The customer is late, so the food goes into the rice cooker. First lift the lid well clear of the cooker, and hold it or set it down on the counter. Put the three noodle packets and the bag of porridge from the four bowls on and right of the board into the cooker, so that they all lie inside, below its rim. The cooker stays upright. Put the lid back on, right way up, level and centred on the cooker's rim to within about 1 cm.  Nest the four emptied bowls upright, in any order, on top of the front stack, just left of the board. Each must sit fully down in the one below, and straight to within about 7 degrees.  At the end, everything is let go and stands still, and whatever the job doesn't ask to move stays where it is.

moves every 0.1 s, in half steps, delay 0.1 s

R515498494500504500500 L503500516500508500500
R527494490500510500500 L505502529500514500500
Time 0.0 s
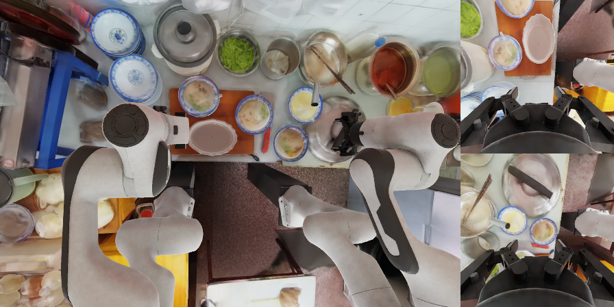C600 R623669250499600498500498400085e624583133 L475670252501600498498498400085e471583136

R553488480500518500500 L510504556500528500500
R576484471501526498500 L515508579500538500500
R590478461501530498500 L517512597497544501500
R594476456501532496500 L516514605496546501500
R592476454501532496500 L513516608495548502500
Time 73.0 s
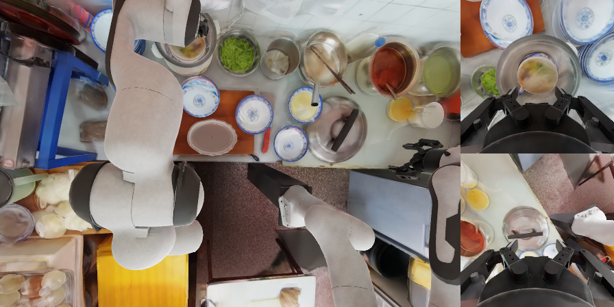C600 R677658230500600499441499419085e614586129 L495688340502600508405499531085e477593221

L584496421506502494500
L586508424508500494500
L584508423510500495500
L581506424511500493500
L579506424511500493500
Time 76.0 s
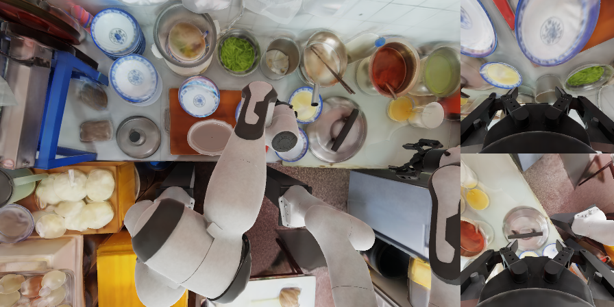C600 R677658230500600499441499419085e614586129 L587703284529582549414500551085e503587199

L586542466511502493500e575538496
L586544473509500493500
L586546479506498494500
L584548483
L580550488
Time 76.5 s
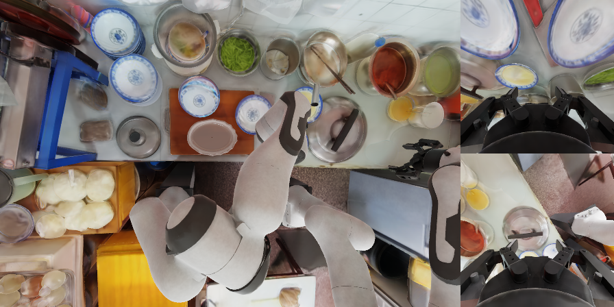C600 R677658230500600499441499419085e614586129 L603709277534579552416501554085e513592198

L556540496
L551538499
L547534499500494500500
L545532499500494500500
L537530498502494501500
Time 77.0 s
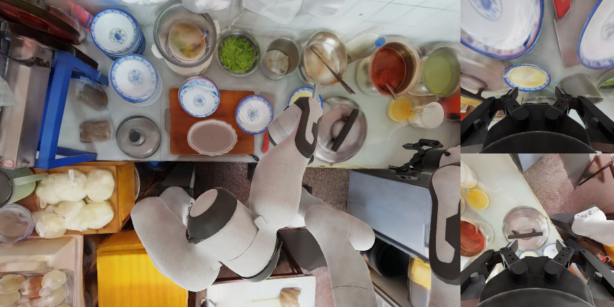C600 R677658230500600499441499419085e614586129 L613714275534578552416501554085e521598199

L530528498
L526524498
L522522499499494502500
L520520498
L517520500
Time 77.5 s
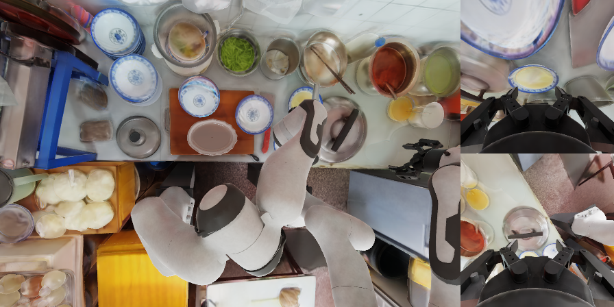C600 R677658230500600499441499419085e614586129 L619717274534578553415501553085e525602200

L515520501
L515518501
L509516503
L505514504
L499512504
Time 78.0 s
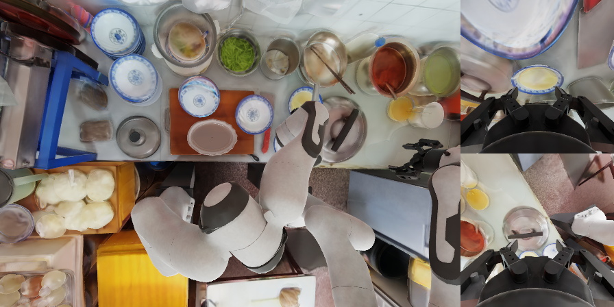C600 R677658230500600499441499419085e614586129 L622719274534578553415501553085e526603200

L497510503
L497508503
L497508503
L497506501
hold
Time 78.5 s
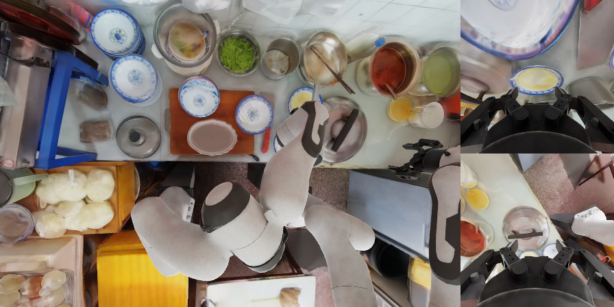C600 R677658230500600499441499419085e614586129 L621720274532578553415500552085e527604200

hold
hold
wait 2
L504502501500492500500
L508504503500484500500
L514512507502474501500
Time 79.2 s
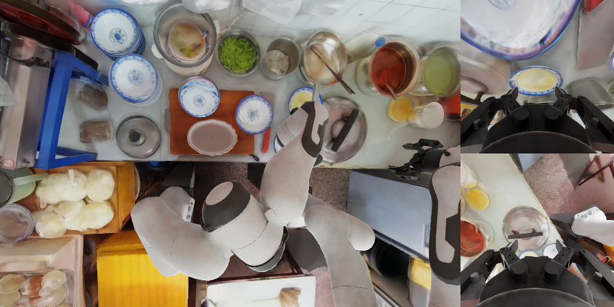C600 R677658230500600499441499419085e614586129 L621720275530578554413500549085e528605200

L519520511503468499500
L524538521501474498500
L527552531501484498500
L524546529501492496500
L520544534501494496500
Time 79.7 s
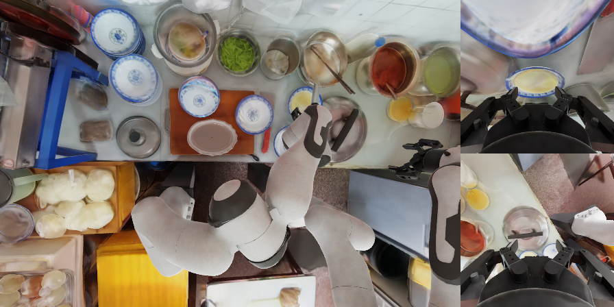C600 R677658230500600499441499419085e614586129 L624726277522578558407498538085e531609200

L517538536
L517532536
L517526531
L514522526
L514520522
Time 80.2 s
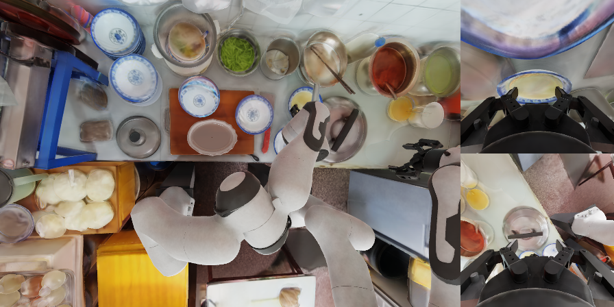C600 R677658230500600499441499419085e614586129 L625732282521578559407498536085e535616203

L514516520
L513516517
L513514517
L514516515
L512512513
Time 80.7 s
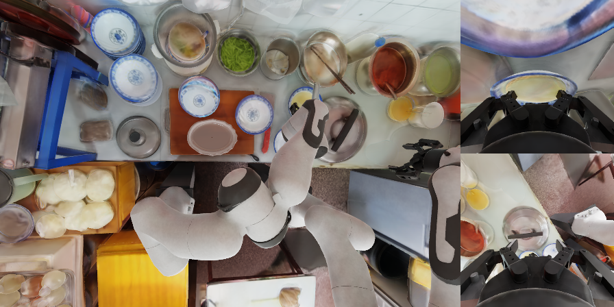C600 R677658230500600499441499419085e614586129 L626735285520578559407498535085e536619205

L512506508
L509502505
L509500503
L508498503
L508498503
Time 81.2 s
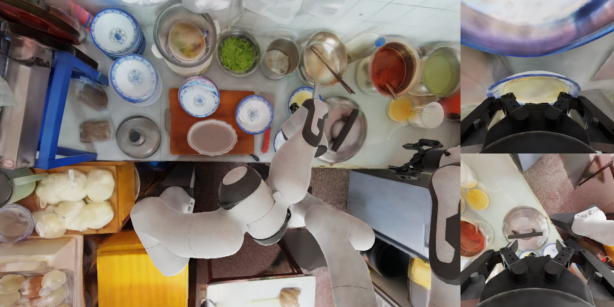C600 R677658230500600499441499419085e614586129 L627736286521578559406498535085e536621205

L506500502
L504502501
hold
hold
L501500498500500500460
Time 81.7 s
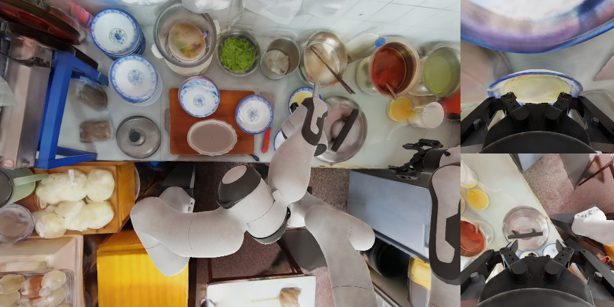C600 R677658230500600499441499419085e614586129 L628736286522578559407500536085e536621206

L501498498500500500460
L500498500500500500460
L496502499500500500460
L496502499499500502460
L496502499499500502460
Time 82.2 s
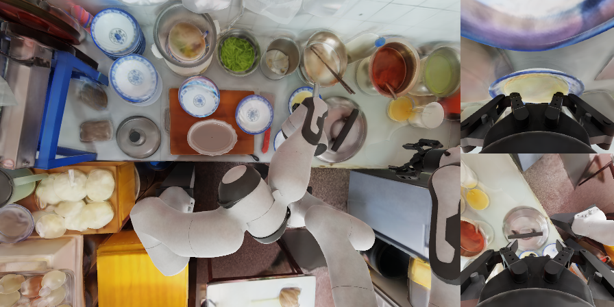C600 R677658230500600499441499419085e614586129 L628736286523578559407500536060e536621206

L496502499499500502460
L496502499499500502460
L496502499
L496502499
L496502499
L496502499
L492488493
L486474487
L471448475
L456422463
L433410462
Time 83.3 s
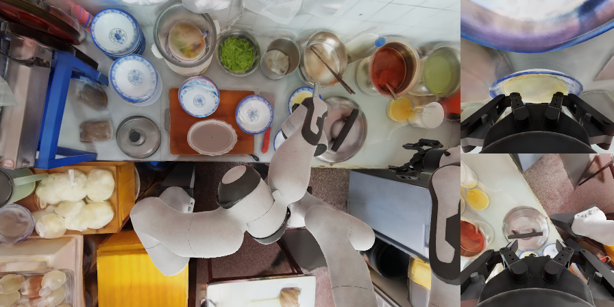C600 R677658230500600499441499419085e614586129 L627735285523578558407500536059e535618205

L416404462
L400410465
L391420466
L388428470
L389430472
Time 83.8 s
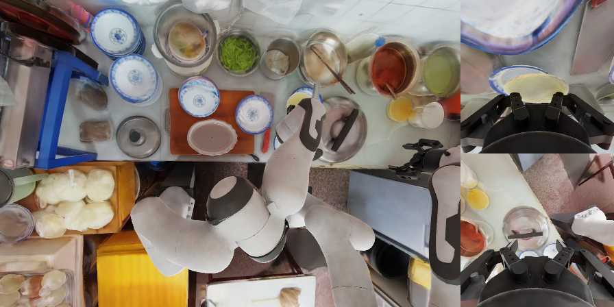C600 R677658230500600499441499419085e614586129 L614724282522578558407499537059e528606201

L391430479501496498490
L394428489501494498490
L398428501501488498490
L401430510501484498490
L406432520501480496490
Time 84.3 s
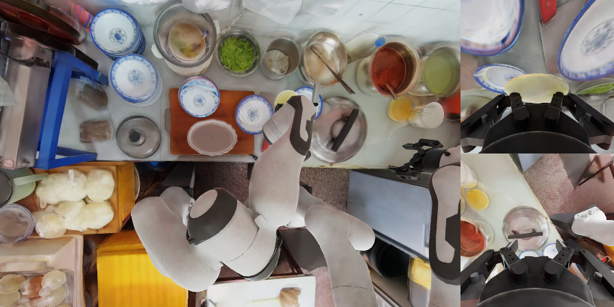C600 R677658230500600499441499419085e614586129 L597717283519578559405499532059e519596199

L409434530501478498490
L409436536501476498490
L410436541502476501490
L410438541501476503490
L410438541501476503490
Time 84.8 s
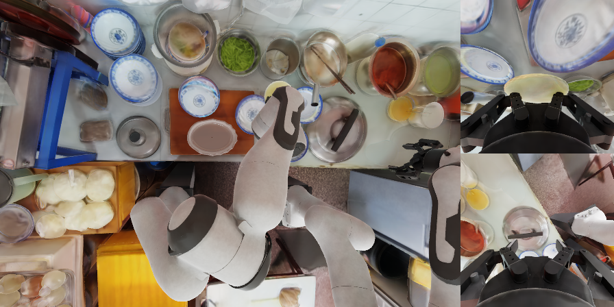C600 R677658230500600499441499419085e614586129 L584709292513578561402501519059e511591198

L410438541501478503490
L410438541501478503490
L410440539499478502490
L410440539499478502490
L411442537499478502490
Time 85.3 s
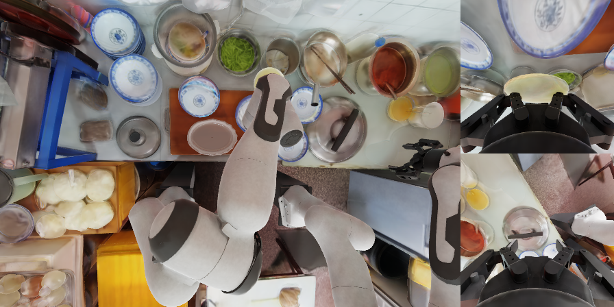C600 R677658230500600499441499419085e614586129 L570702302504578563400501505059e505588199

L409442536499478504490
L410444534499476504490
L410446534499476502490
L410448534499476502490
L410450534499476502490
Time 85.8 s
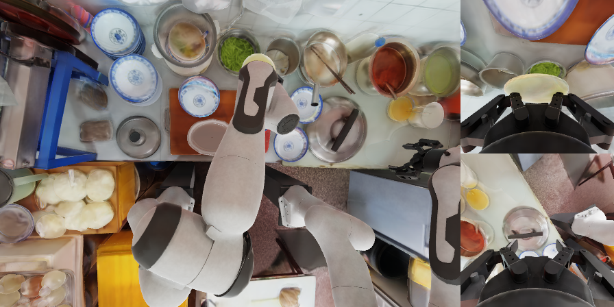C600 R677658230500600499441499419085e614586129 L556696312494578563401501490059e500586199

L408452534499476502490
L410454534499476502490
L409454536499478502490
L411456537499478502490
L409458536499478502490
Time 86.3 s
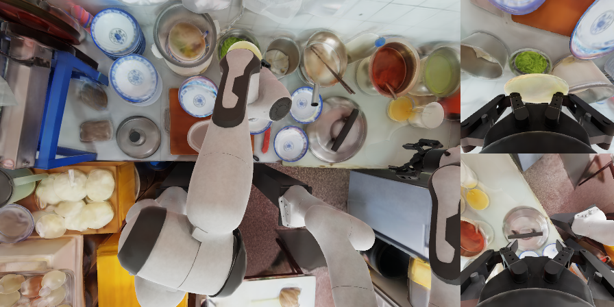C600 R677658230500600499441499419085e614586129 L540691320485578561403501475059e496585200

L409460536499478504490
L408464534499478504490
L408466534499480502490
L407470531499480502490
L407474531499478502490
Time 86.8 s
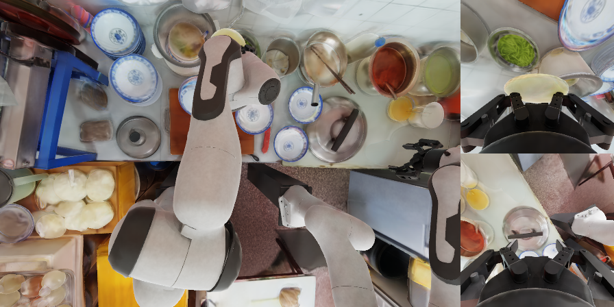C600 R677658230500600499441499419085e614586129 L524688328477578559407501462059e494585201

L405478530497478503490
L407482531497478503490
L407484531499478504490
L408486534499478504490e486504516
L410494534499476504490e490508522
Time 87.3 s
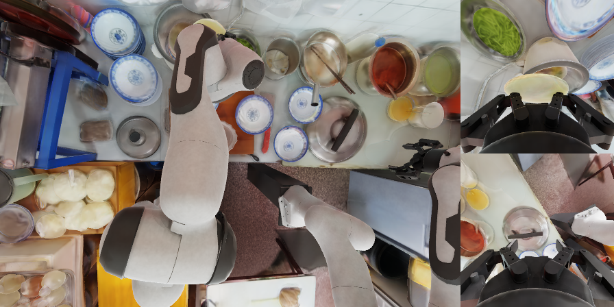C600 R677658230500600499441499419085e614586129 L506687333469578554413501450059e491585204

L411500537499474502490
L423522533499478502490
L436540531499482502490
L462536523499488502490
L483542519502494501490
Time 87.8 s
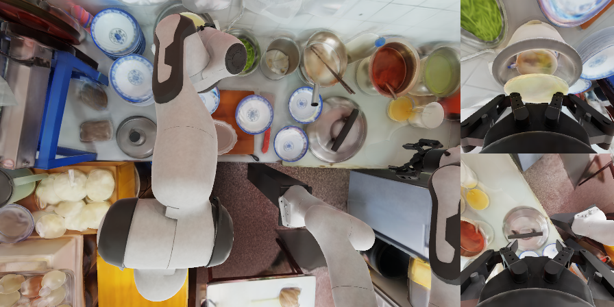C600 R677658230500600499441499419085e614586129 L491692338462578549420498440059e491587209

L496540518
L499538516
L496528518
L494520517
L492512518
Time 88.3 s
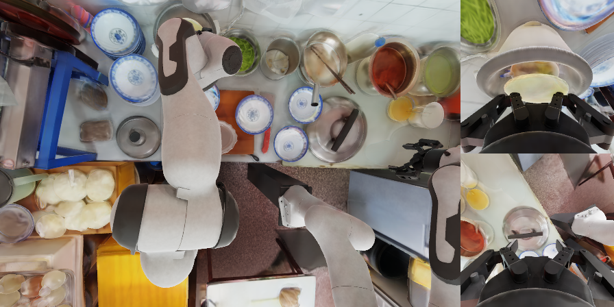C600 R677658230500600499441499419085e614586129 L491701338462579548421498439059e494591213

L492506516
L492504516
L492504516
L493504514
L493504514
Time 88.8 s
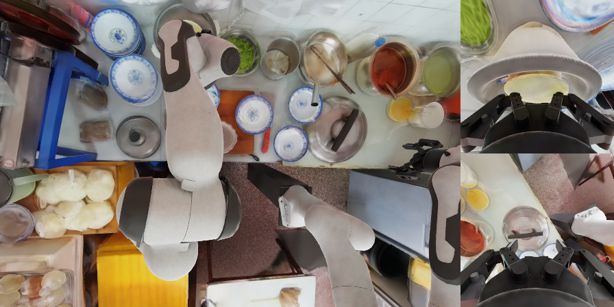C600 R677658230500600499441499419085e614586129 L491705339462579548421498439059e495593215

L495498515
L495492515
L495486515
L494486513
L494486513
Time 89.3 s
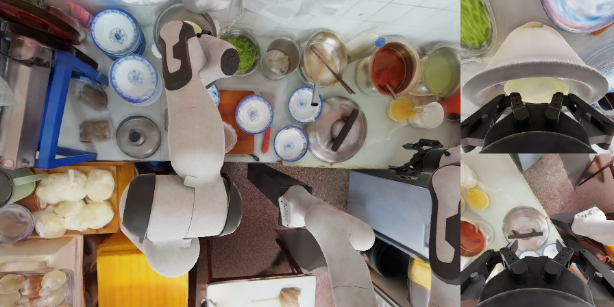C600 R677658230500600499441499419085e614586129 L491707339462579548421499439059e496594216

L494488511
L498490506
L501494503
hold
hold
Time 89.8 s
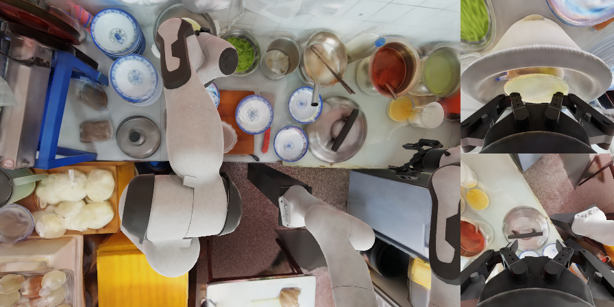C600 R677658230500600499441499419085e614586129 L490705341462578550421500439059e496594217

hold
hold
hold
hold
hold
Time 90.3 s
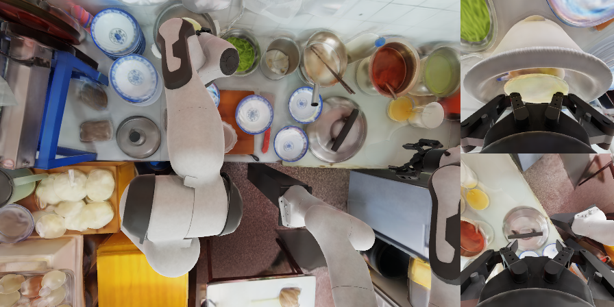C600 R677658230500600499441499419085e614586129 L490705341462578550420500439059e496594216

hold
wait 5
L499502497498498499526
L499502496498498499526
L501486490498498499526
L505472485498498499519
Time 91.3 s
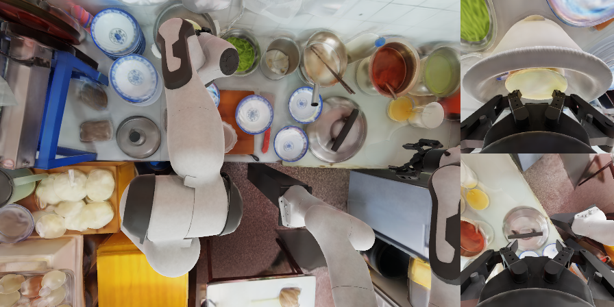C600 R677658230500600499441499419085e614586129 L490705341462578550420500439074e496593215

L512434470498498499511
L518400453
L511392432494500498500
L499398411491502497500
L475430394485506495500
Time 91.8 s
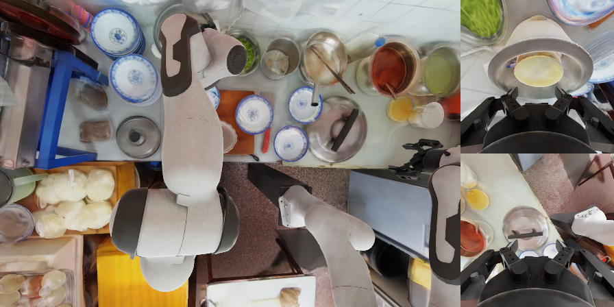C600 R677658230500600499441499419085e614586129 L493690338461577551421501438085e491588208

L457460386480508491500
L443484383478510490500
L439496382476510490500
L441502384476512490500
L444502385479512488500
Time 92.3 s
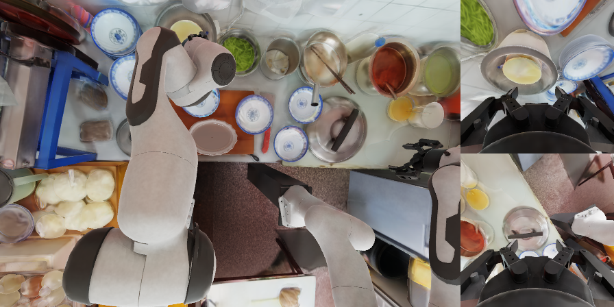C600 R677658230500600499441499419085e614586129 L484685323465582545419498441085e479580195

L446502388479512488500
L448504389479512486500
L448508389479512486500
L447510391479512486500
L449516391479512488500
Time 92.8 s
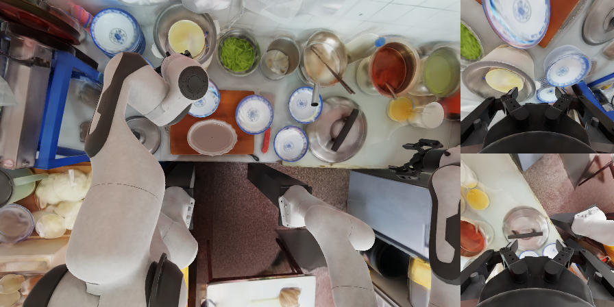C600 R677658230500600499441499419085e614586129 L473686307472588538416497445085e468577184

L450518394479514488500
L451522396481514487496
L451526398481514487500
L453528399481512487495
L454530400481512487500
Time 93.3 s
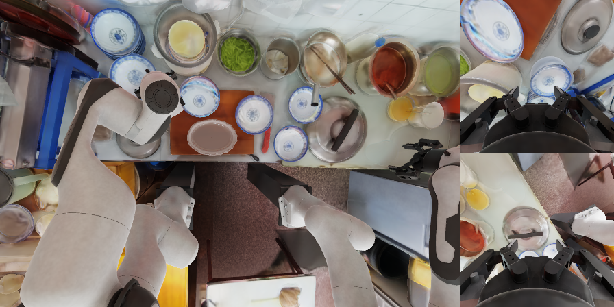C600 R677658230500600499441499419085e614586129 L461691293478593530414495450080e458577174

L456530402482514485500
L457532405482514485500
L457532405482514485500e461514429
L459534405484514486500e465516431
L461534406484514486494
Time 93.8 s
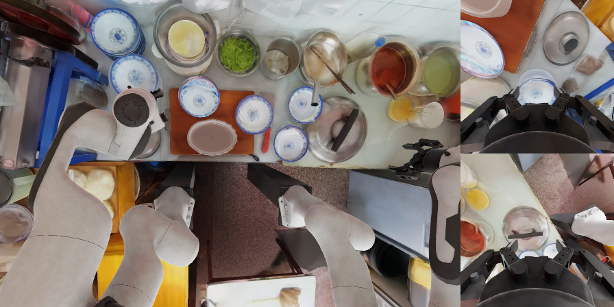C600 R677658230500600499441499419085e614586129 L451698278485597520411495455079e450579166

L462538408484512486494
L464538409484512486500
L468540410484512486500
L469542413484514486500
L470542416484514486500
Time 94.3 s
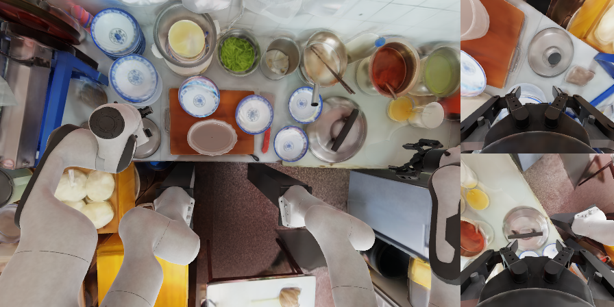C600 R677658230500600499441499419085e614586129 L441706264490599511409496459073e447581160

L482530437489512488500
L486526442491510489500
L491524448491510490500
L490524450493510491500
L494520458493510491500
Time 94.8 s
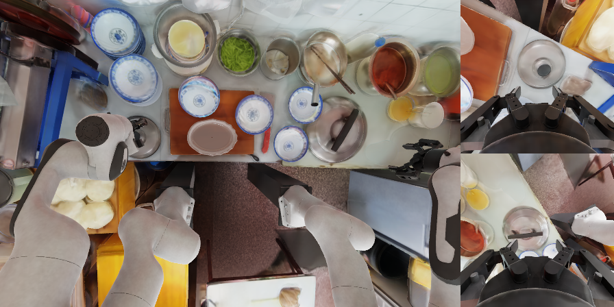C600 R677658230500600499441499419085e614586129 L436713255495600505407497463073e445582157

L494518462494508492500
L495516466494508494500
L498514470496508494500
L498512470496508494500e489508482
L497512472496506494500e489508483
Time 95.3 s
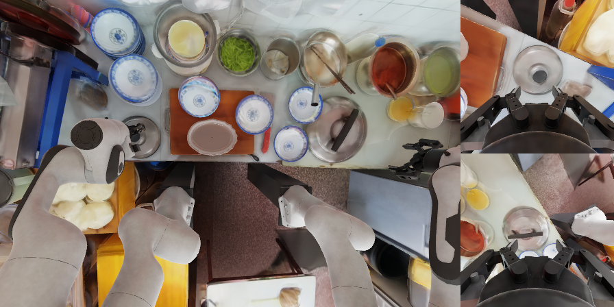C600 R677658230500600499441499419085e614586129 L434716250498600502406499465073e444582156

L497512472495508496500
L498512474495508496500
L503508480497508497500
L505506485499508497500
L506502489499508497500
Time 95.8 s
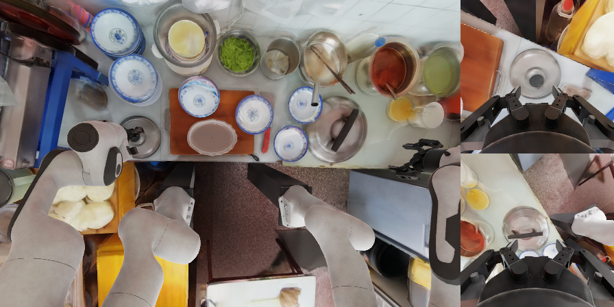C600 R677658230500600499441499419085e614586129 L433717248499600500406499465073e443582156

L508502490499508497500
L507500492499506497500
L507500492499506497500
L507500492
L506500494
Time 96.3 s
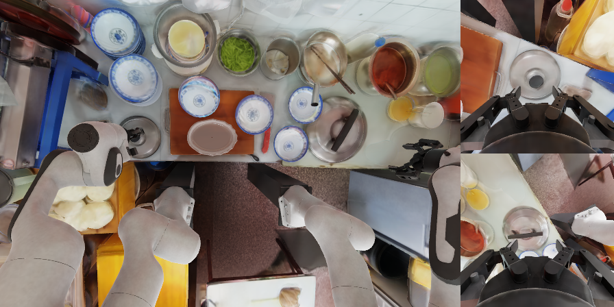C600 R677658230500600499441499419085e614586129 L433718247499600499406499467073e443583156

L505498498
hold
hold
hold
hold
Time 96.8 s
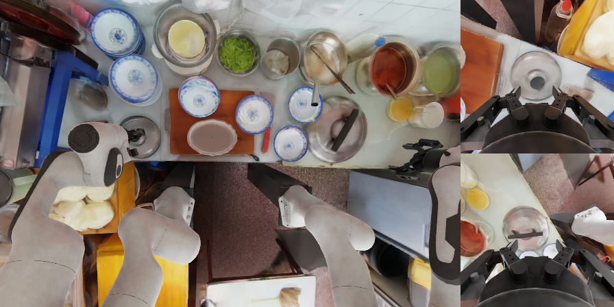C600 R677658230500600499441499419085e614586129 L434718247500600500405500468073e442583155

hold
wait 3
L496516499
L496532499
L495554502
L495568509
